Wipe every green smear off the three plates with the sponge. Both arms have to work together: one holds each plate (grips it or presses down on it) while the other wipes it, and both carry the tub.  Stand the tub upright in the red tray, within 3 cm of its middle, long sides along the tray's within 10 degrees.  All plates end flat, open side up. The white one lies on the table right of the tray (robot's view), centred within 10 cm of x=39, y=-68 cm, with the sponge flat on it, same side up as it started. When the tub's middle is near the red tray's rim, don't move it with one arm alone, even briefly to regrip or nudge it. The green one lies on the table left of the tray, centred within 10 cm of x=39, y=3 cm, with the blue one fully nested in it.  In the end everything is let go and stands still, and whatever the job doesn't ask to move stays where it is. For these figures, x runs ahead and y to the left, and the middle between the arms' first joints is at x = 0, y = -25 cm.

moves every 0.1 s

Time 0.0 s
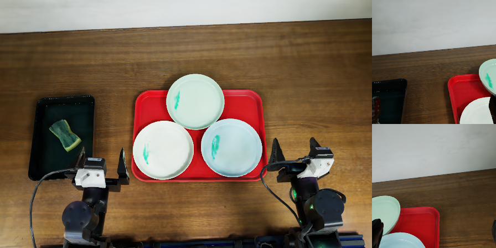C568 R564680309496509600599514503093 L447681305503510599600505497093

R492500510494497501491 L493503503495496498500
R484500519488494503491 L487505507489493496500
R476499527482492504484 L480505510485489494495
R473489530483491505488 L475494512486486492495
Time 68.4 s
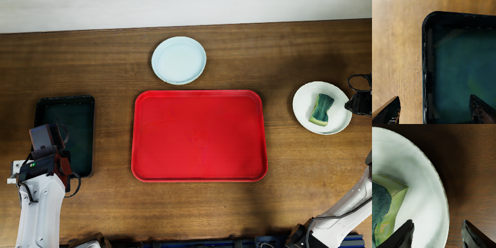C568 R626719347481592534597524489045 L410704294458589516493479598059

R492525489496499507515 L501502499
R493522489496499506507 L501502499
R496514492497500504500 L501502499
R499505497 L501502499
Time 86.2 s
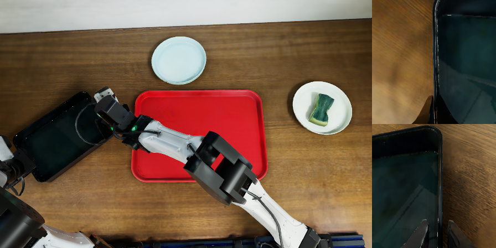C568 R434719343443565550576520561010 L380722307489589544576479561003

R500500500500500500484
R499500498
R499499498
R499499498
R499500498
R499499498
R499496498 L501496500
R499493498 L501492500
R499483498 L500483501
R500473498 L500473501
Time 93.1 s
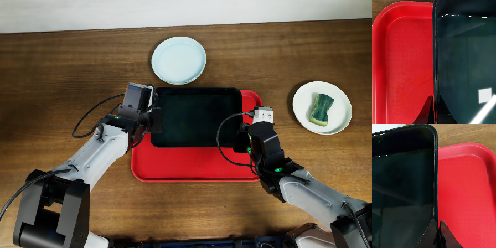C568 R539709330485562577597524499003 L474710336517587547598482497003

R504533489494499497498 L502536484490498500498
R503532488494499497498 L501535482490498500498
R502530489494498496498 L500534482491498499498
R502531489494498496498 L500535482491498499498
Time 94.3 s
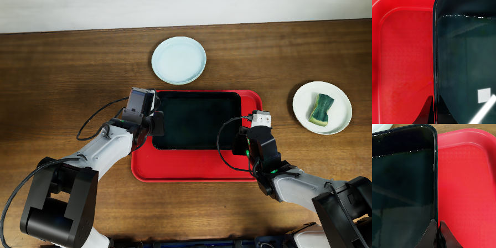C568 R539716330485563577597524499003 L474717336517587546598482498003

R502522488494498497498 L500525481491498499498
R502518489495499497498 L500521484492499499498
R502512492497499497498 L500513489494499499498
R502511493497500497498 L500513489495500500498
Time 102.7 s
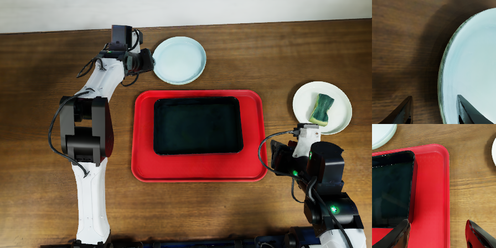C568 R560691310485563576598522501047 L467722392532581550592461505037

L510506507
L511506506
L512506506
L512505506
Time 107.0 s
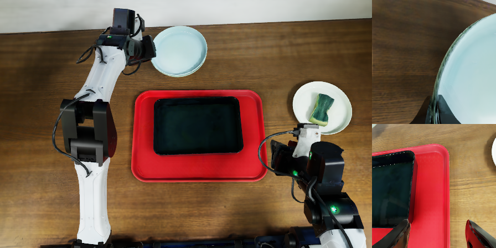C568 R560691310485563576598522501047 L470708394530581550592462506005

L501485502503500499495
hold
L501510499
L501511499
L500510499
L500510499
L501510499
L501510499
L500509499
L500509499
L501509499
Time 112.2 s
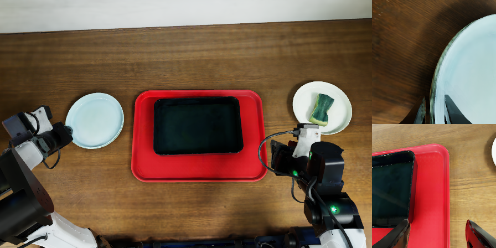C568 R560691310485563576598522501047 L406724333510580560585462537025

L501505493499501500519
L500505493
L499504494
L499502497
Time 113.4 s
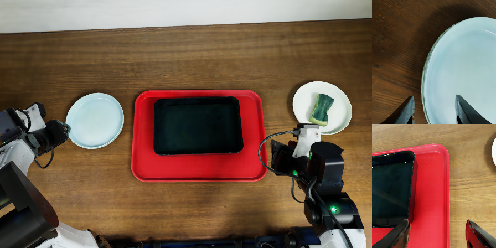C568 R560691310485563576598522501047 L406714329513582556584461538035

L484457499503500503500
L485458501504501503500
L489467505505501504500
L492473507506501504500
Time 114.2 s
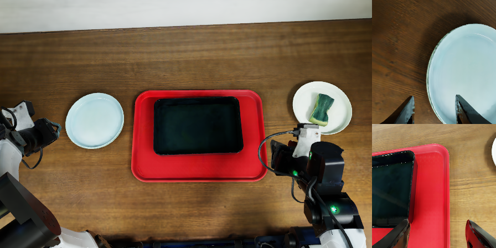C568 R560691310485563576598522501047 L403706327512582556584462538035

L495483507504500503500
L498491504
L500497501
hold
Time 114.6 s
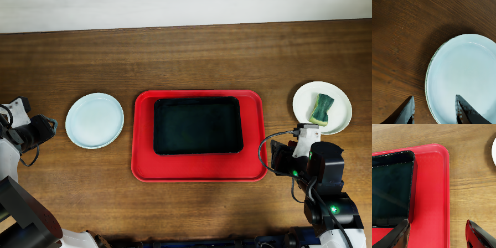C568 R560691310485563576598522501047 L402703329510581558585462537035

hold
hold
hold
hold
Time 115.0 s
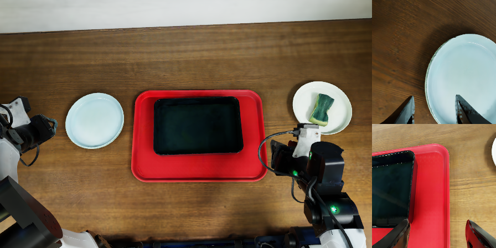C568 R560691310485563576598522501047 L402703329510581558585462537035

hold
hold
hold
hold
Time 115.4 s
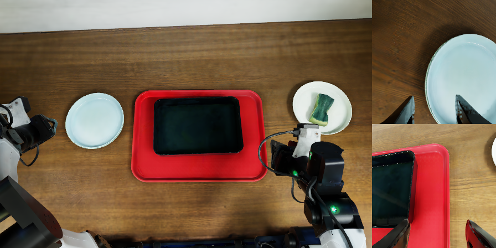C568 R560691310485563576598522501047 L402703329510581558585462537035

hold
hold
hold
hold
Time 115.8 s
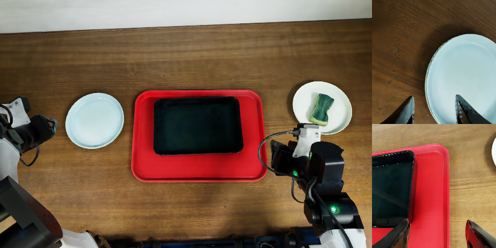C568 R560691310485563576598522501047 L402703329510581558585462537035

done
